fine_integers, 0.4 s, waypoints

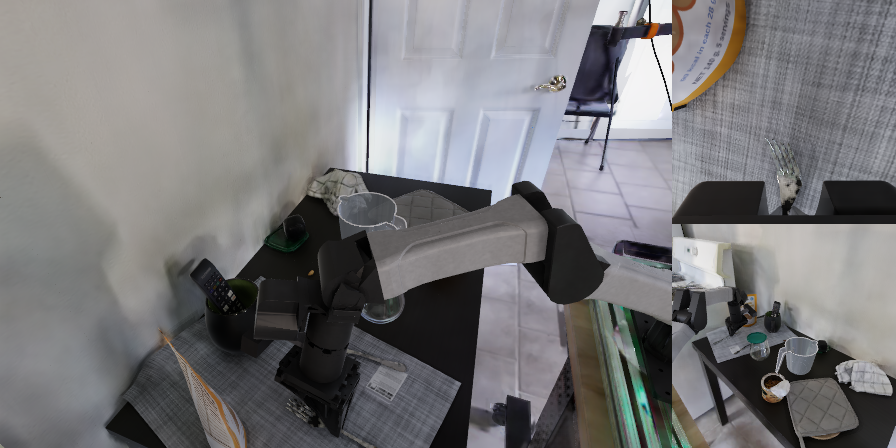R 439 303 24, 14 23 -96, -3 -97 -24, 7. Camera 317 551 558, 34 -75 -57, -92 -39 -3
43930,30285,2377,-28960,668,-1974,692

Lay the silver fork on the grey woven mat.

45855,32166,2420,-28179,563,-3013,100
